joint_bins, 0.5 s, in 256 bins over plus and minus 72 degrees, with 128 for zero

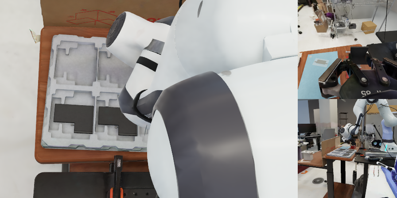R joints 17 27 -13 -128 -56 113 -30, 447 -154 111, -21 -84 -50, -97 22 3, 43. Camera 148 200 851, 38 -19 -91, -9 -98 16

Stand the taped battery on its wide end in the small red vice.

127 128 129 128 128 128 128 10
